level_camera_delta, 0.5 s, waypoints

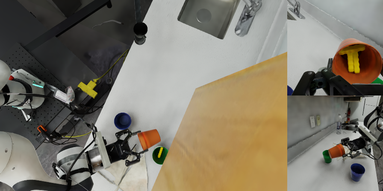R -1 817 -129, 93 15 34, 37 -35 -86, 79. Camera 966, 0 100 7, 100 0 0

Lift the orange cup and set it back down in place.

R493497504501499503460
